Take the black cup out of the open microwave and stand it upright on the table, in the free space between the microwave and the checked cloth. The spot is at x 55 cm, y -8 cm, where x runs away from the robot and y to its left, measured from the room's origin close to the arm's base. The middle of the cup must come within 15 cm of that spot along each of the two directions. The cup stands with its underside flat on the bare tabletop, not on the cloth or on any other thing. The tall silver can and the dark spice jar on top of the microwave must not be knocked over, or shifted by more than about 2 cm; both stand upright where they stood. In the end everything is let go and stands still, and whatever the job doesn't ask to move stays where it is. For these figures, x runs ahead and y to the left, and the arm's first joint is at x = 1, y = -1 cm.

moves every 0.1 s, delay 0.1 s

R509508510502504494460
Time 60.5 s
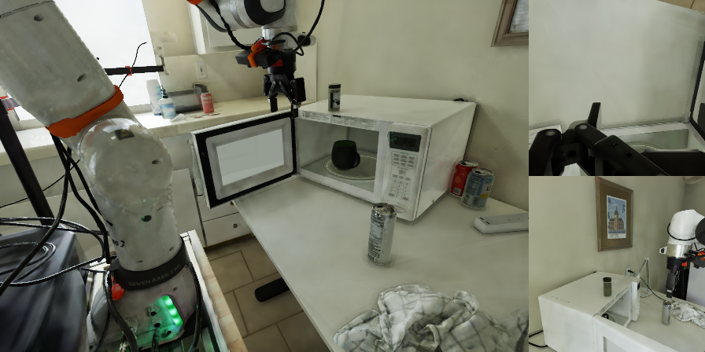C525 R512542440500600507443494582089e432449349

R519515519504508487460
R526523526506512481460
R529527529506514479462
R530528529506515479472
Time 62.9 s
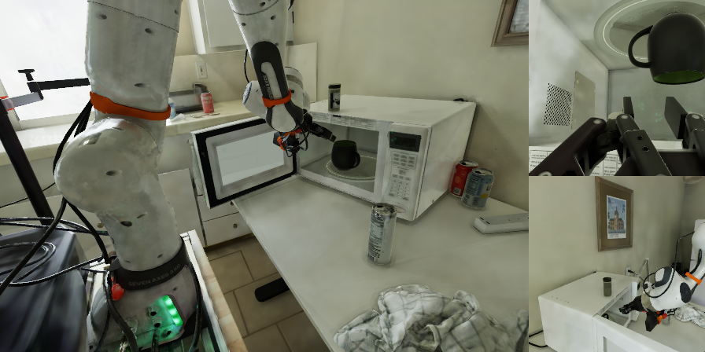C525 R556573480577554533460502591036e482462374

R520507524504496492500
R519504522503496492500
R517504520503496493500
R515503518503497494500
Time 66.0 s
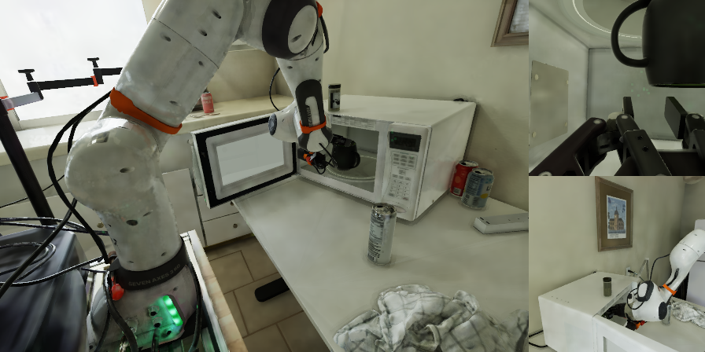C525 R577584496582538542453502588036e500483383

R514510514498498501500
R511508512498498501500
R510507511498498501500
R508506510498498501500
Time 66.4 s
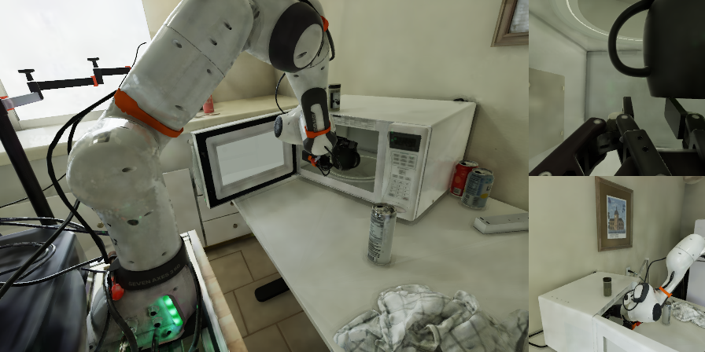C525 R582587498582538542454502589036e503488385

R508505509498498501500
R508505509498498501500
R506504507498498501500
R504503506498497501500
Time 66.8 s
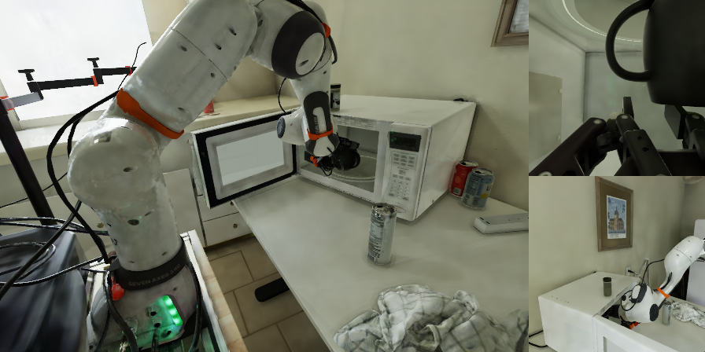C525 R584588500583538542454503589036e504490386

R502502505498497501500
R501501504498498501500
R500501503
R500501503
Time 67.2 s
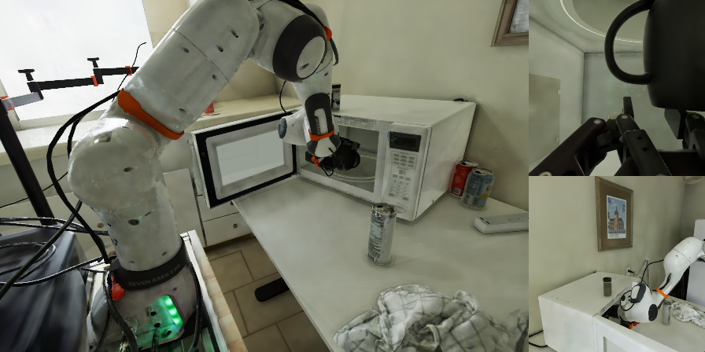C525 R584588501582538542453503588036e504491386

R500501502
hold
hold
hold
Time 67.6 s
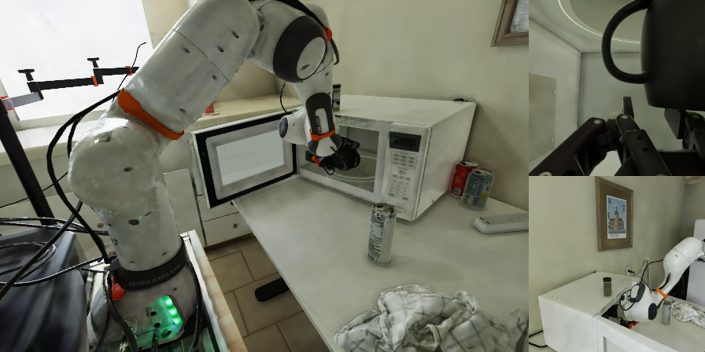C525 R584588501581539543452504588036e504492386

hold
hold
hold
hold
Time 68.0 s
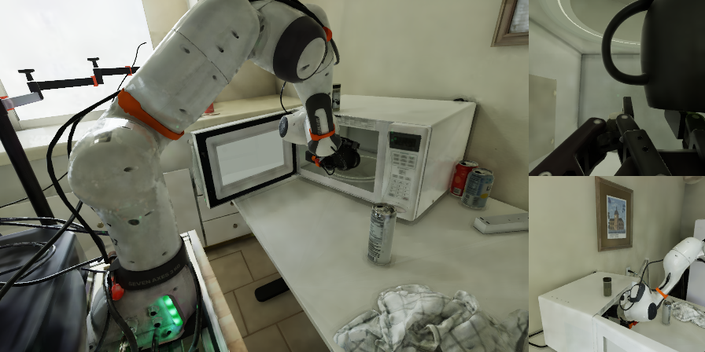C525 R584589501581539543452504588036e504492387

hold
R500499500500500500464
R500499500500500500464
R500499500500500500468
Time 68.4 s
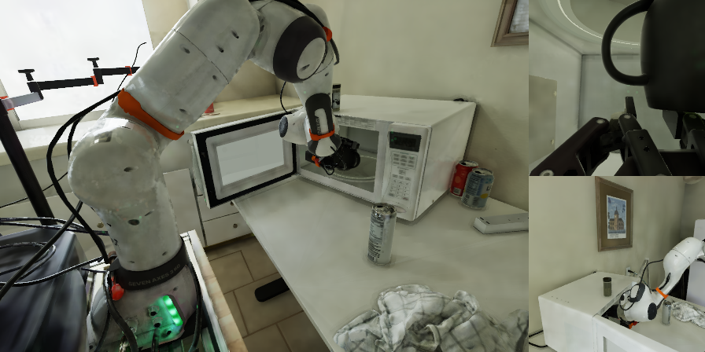C525 R584589501581540543452504588028e504492387

R500499500500500500478
R500499500500500500488
R500500499500500500493
R500500499500500500493
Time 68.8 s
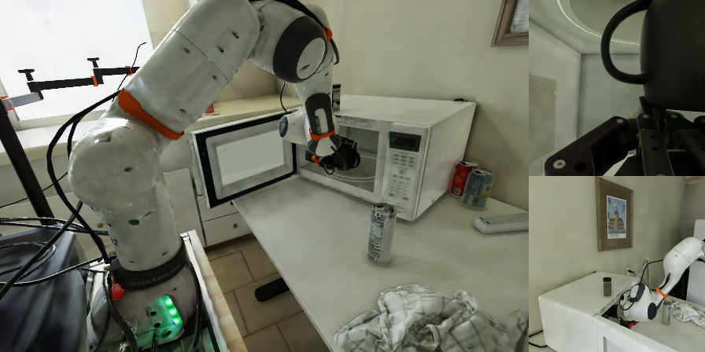C525 R584589501581540543452504588007e504491387

R500500499500500500493
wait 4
R492493494
R483486490
R483486490
R484486490
R489486492
R493486493
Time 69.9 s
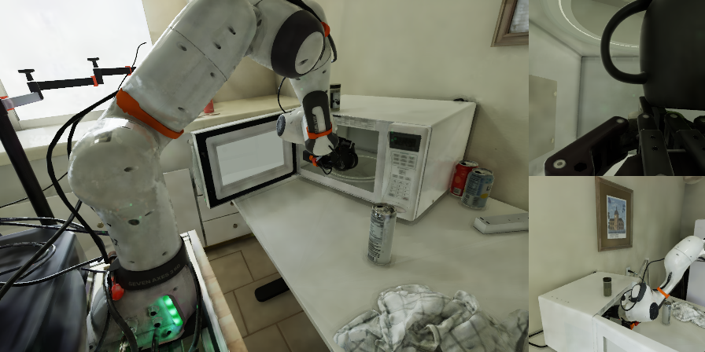C525 R582589501581541543452504587007e503490386

R496486494
R496486494
R497486495
R499487497
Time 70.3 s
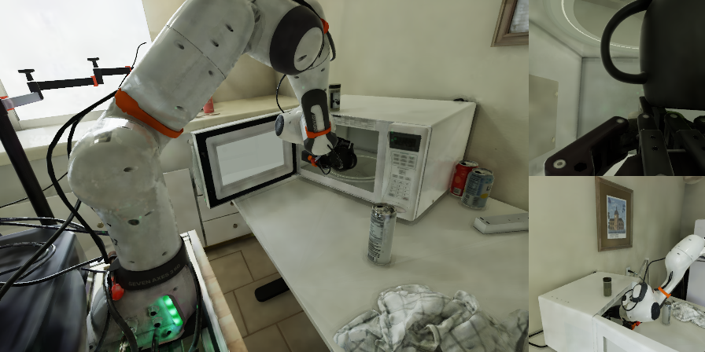C525 R580588499580541543451505587007e503488386

R500489499
R501493501
R501497501
R501501502
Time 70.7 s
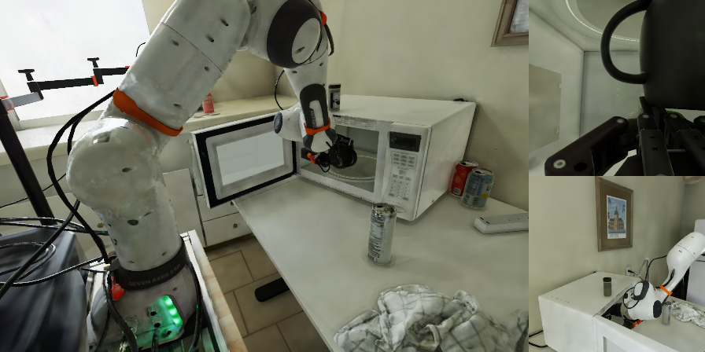C525 R580585499581540543452504588007e502486384

R501502502
R501502502
R501502502
R499500487
R496498473500501500494
R493495459500502500494
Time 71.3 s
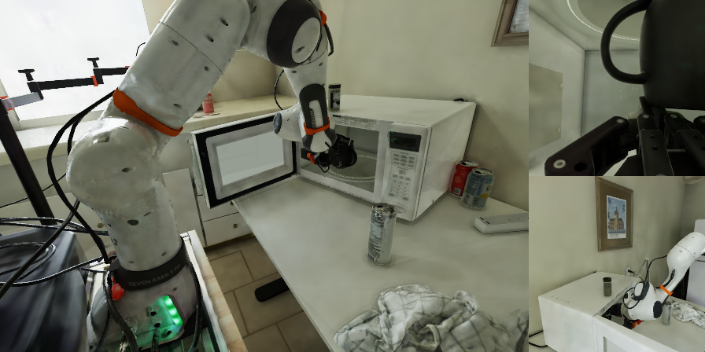C525 R580585497581540542453503588007e501485384

R493493465
R490488461
R489486459500501498494
R487485454
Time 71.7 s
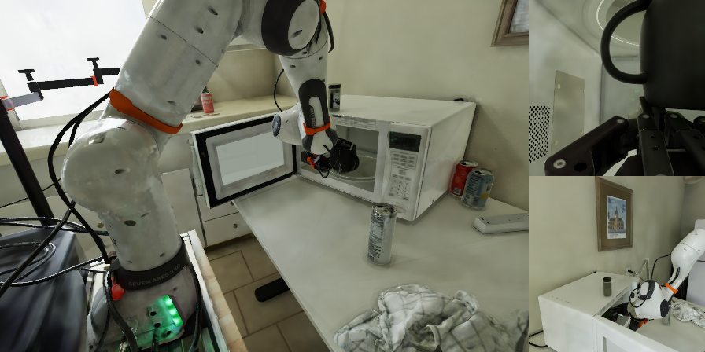C525 R579586487582541540455503589007e500480380

R489487464
R488486461500501498494
R488486459500502498494
R487486455501503498494
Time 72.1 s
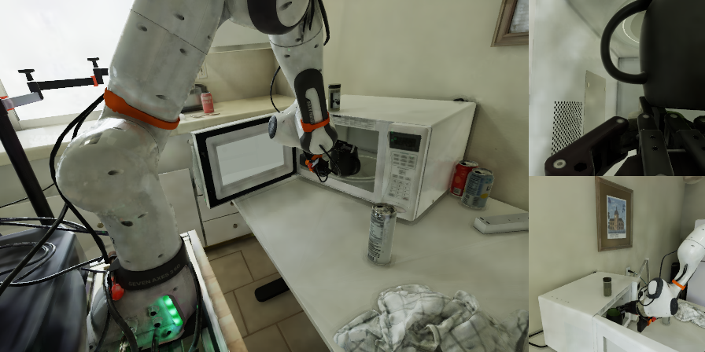C525 R577584476583541538457503590007e496474375

R490487465
R490486463500503498494
R489486460500504498494
R488486455500505498494
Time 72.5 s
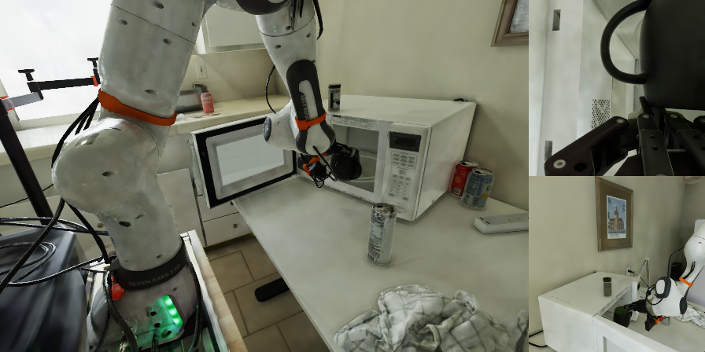C525 R574583464585541534461503592007e491468372

R490487465500504498494
R490488462500507498494
R489488460501510498494
R488490454501513499494
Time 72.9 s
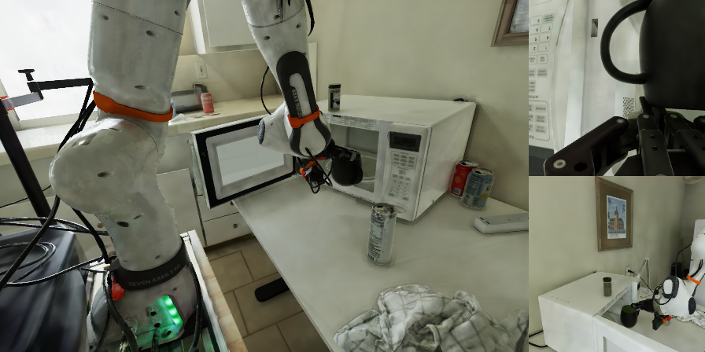C525 R572582453587540530466504594007e485463369

R487492450501517499494
R486492448500520499494
R489492460500517498494
R488494462500518498494
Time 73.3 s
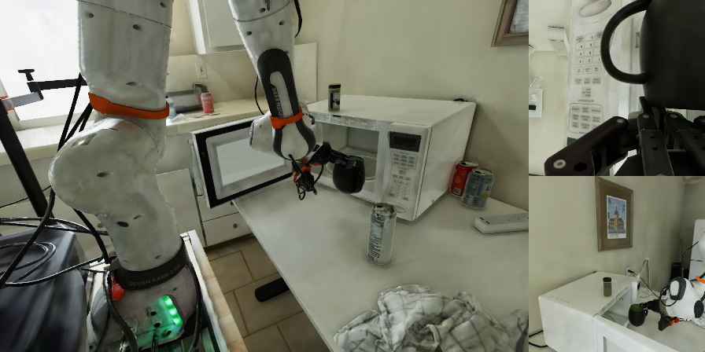C525 R568583439590541514483504598007e480460368

R489496462500520498494
R488500461500523499494
R486502461500524499494
R486505464500525499494e507505505
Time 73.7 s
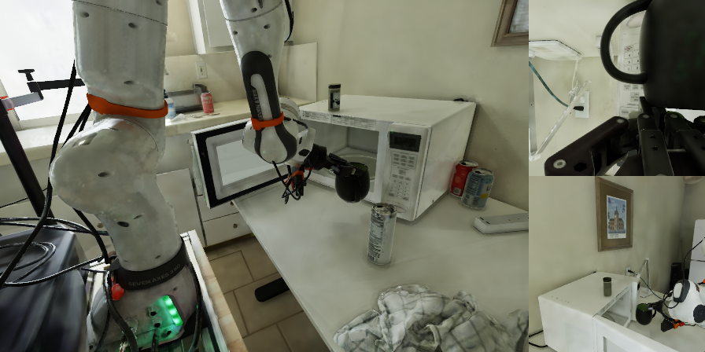C525 R565584426591540494505504600007e478459369

R486509467500525499494e514509506
R487517468500525499494
R489525469500523501494
R494524477500518501494
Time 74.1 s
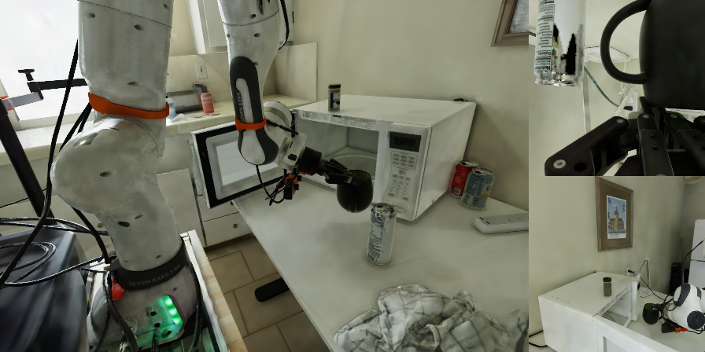C525 R560586414588538471530504595007e480461370

R497525486500512501494
R500523493500508501494
R501522495500506501494
R502520496500505501494
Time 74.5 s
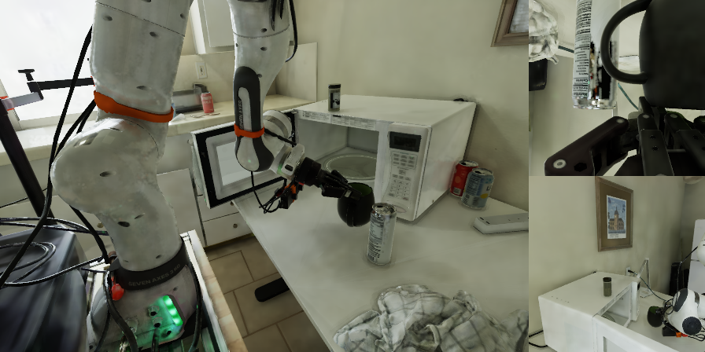C525 R558592406584539461541503591007e486464371

R502516499500504501494
R503513503
R504512505
R504511507
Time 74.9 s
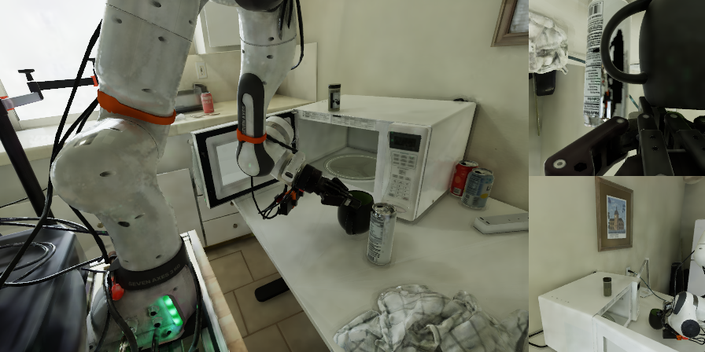C525 R557597404582540458544503590007e490467372

R504512507
R505512508e516516505
R505509508e515514504
R506507509
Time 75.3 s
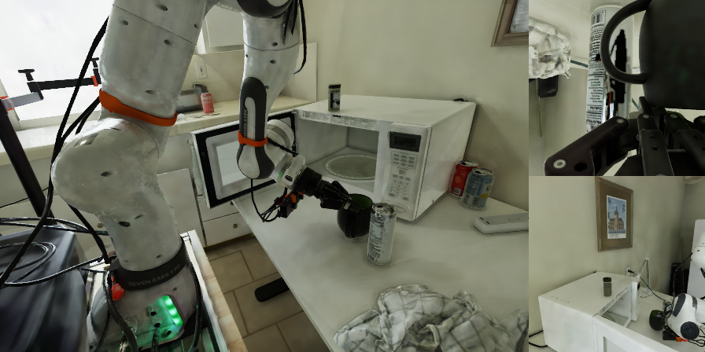C525 R557599403581540457545503589007e492469372

R505505509
R506503508
R506502508
R506501507
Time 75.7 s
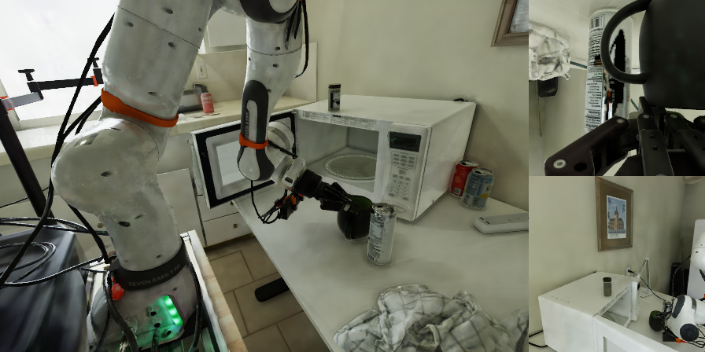C525 R557601404581540457545503589007e493470373

R504502506
R503502504
R501502502
hold
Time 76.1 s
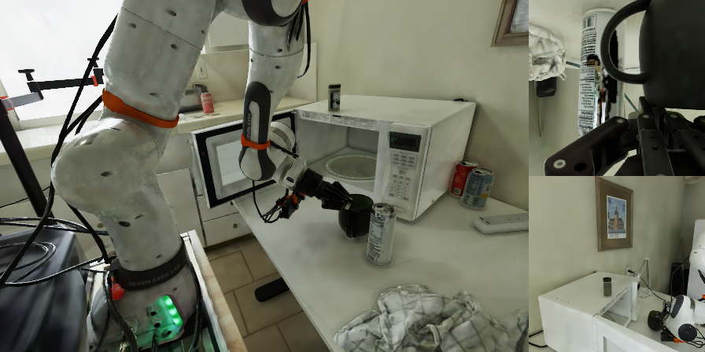C525 R558601405582539458545502589007e494471373

hold
hold
hold
hold
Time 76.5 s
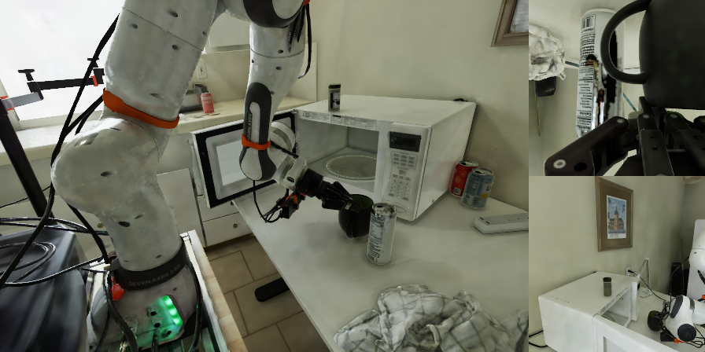C525 R558601406582539458545503589007e495472373

R500500499500500500530
R500500499500500500530
R499501499500500500528
R497504499500500501518
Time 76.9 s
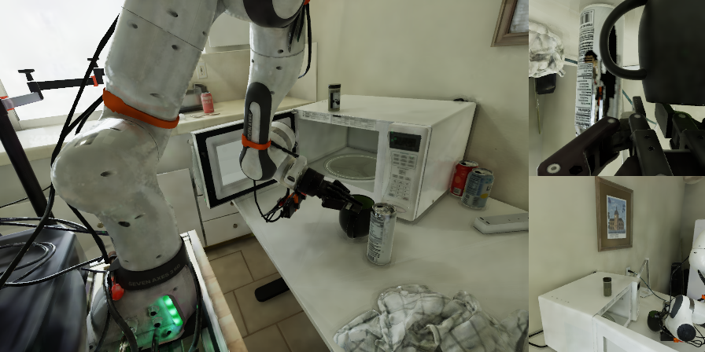C525 R559600406582538457545503589023e495472373

R497504499500500501509
R497504499
R497504499
R497504499
R497504499
R497504499
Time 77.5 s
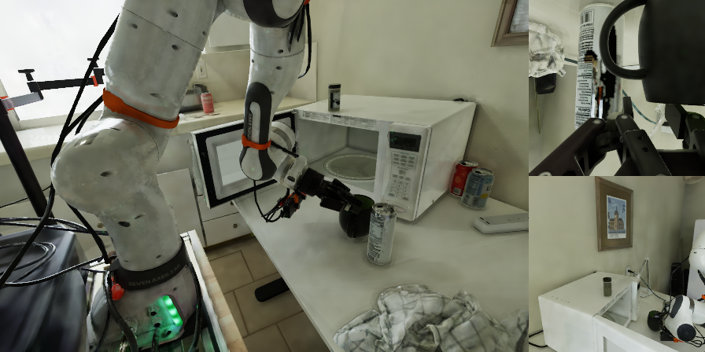C525 R559600406582538457545503589037e495472373

R498503499
R499502500
R490489505
R481475510
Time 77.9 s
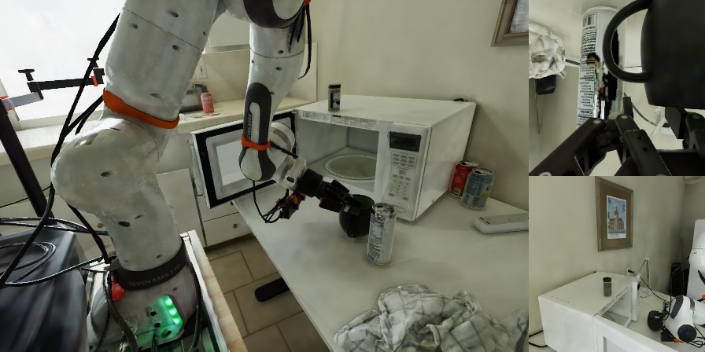C525 R558601405582539457545504589037e494471373

R473457513
R469441514
R469426513
R470418510
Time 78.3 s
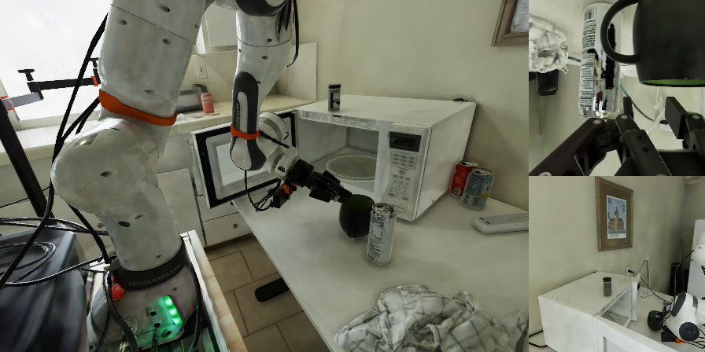C525 R551593411581540457545504589037e487466373

R479436502
R489456495
R496477490
R499492489
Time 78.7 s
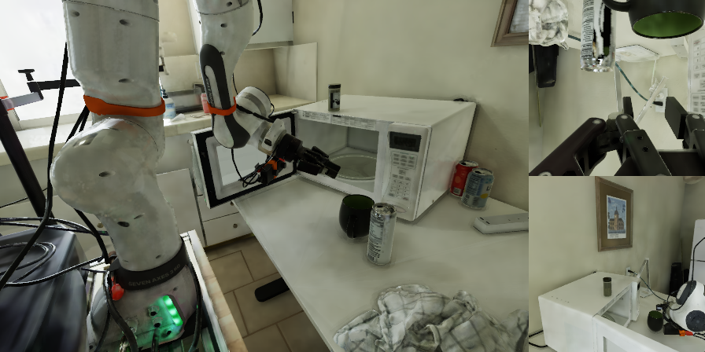C525 R545576415582539458544503590037e470456371

R500497491
R500498494
R500497496
R499496498
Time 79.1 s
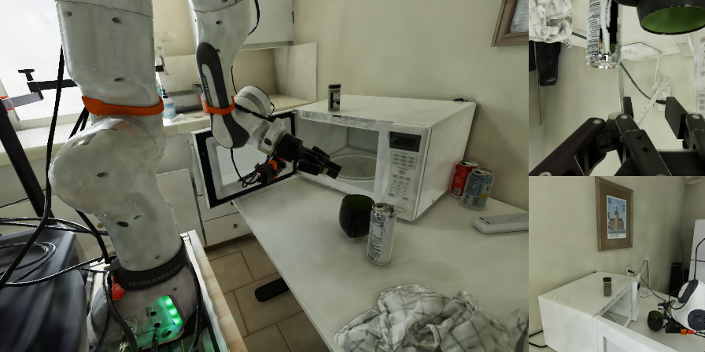C525 R545576412582539458545503589037e468455371

R499496500
R499497500
hold
hold
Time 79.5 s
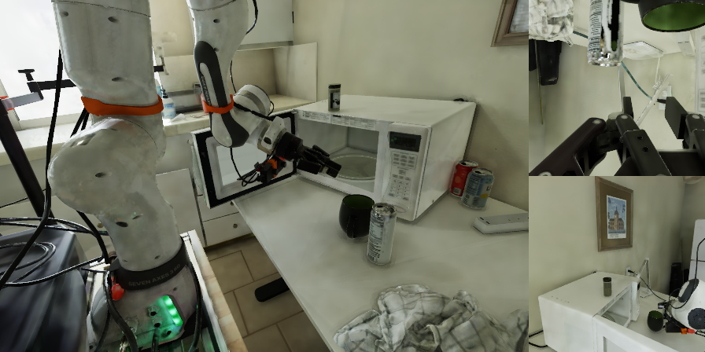C525 R545575412582539457545504589037e466455370

hold
hold
hold
hold
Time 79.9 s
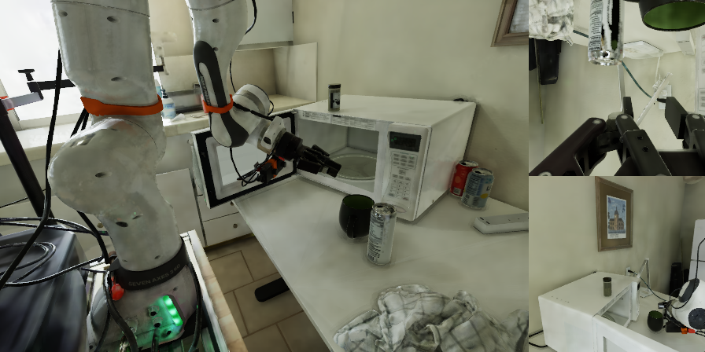C525 R545574412582539457545504589037e466454370

hold
hold
hold
hold
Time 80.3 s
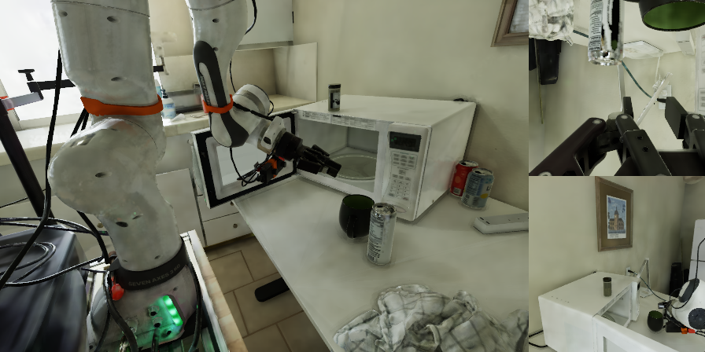C525 R545574412582539457545504589037e466454370

hold
hold
hold
hold
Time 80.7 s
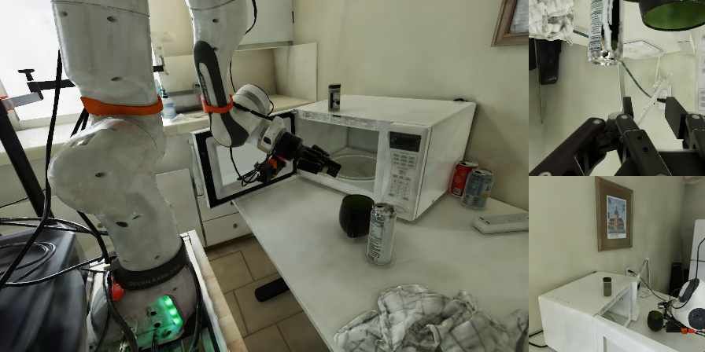C525 R545574412582539457545504589037e466454370

done
